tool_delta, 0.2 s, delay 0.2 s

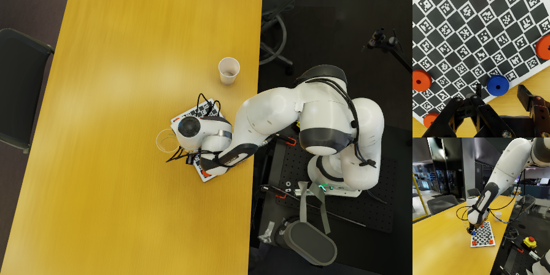R -47 1369 369, 1 100 4, -16 4 -99, 56. Camera 1404, 0 95 30, 100 0 0

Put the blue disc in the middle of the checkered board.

R501498513500502500499
